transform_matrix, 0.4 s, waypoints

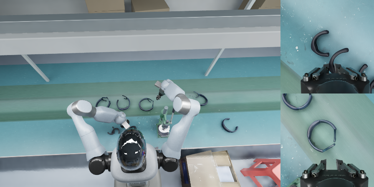R 567 -235 241, 18 13 -98, 78 -62 6, 25. L 360 81 65, 11 -11 -99, -61 77 -15, 15. Camera -99 -34 1360, 55 -2 -84, -4 -100 0
right matrix: 0.598 0.780 0.181 0.567 0.773 -0.622 0.126 -0.235 0.211 0.065 -0.975 0.241; gripper: 0.025
left matrix: -0.782 -0.614 0.109 0.360 -0.624 0.774 -0.110 0.081 -0.016 -0.154 -0.988 0.065; gripper: 0.015

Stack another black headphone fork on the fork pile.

right matrix: 0.598 0.781 0.181 0.567 0.773 -0.621 0.125 -0.235 0.210 0.065 -0.975 0.241; gripper: 0.026
left matrix: -0.788 -0.606 0.108 0.358 -0.616 0.780 -0.111 0.032 -0.017 -0.154 -0.988 0.062; gripper: 0.000
